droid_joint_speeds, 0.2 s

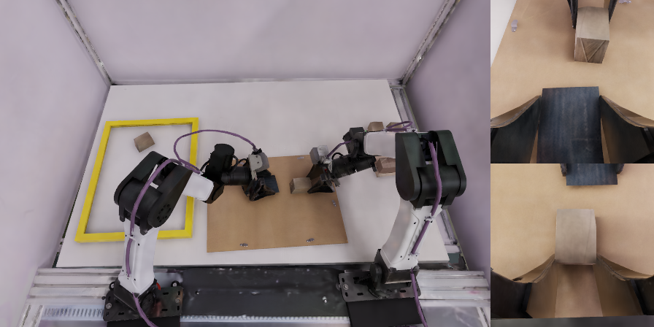R joints -1 113 61 -45 -61 -98, 303 -178 24, -6 88 -48, 100 6 -1, 39. L joints -34 124 55 42 48 18, 321 -56 23, 7 -95 -30, -100 -8 4, 65. Camera -98 30 856, 51 -1 -86, -7 -100 -3

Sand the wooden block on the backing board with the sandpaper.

[0.01, -0.01, -0.01, 0.01, 0.00, 0.01, 1.00, -0.08, -0.10, -0.02, -0.02, -0.12, -0.07, 0.73]
